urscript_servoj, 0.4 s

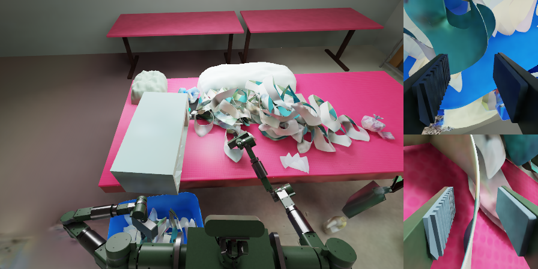R joints 157 -95 -119 -48 -3 68 -4, 810 -162 48, 77 -11 -62, 28 -82 49, 37. L joints 32 33 -11 -141 -90 99 -50, 134 399 -32, -40 5 -91, -51 -84 18, 40. Camera -101 76 1132, 65 2 -76, 2 -100 -1
servoj([2.7411, -1.6626, -2.0703, -0.8454, -0.0481, 1.1826, -0.0754]) # right
rq_move(144) # right
servoj([0.5564, 0.5697, -0.1892, -2.4553, -1.5670, 1.7213, -0.8751]) # left
rq_move(137) # left

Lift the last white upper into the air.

servoj([2.7328, -1.6779, -2.0212, -0.8375, -0.0868, 1.1693, -0.1012]) # right
rq_move(255) # right
servoj([0.5626, 0.5674, -0.1856, -2.4595, -1.5593, 1.7192, -0.8795]) # left
rq_move(138) # left
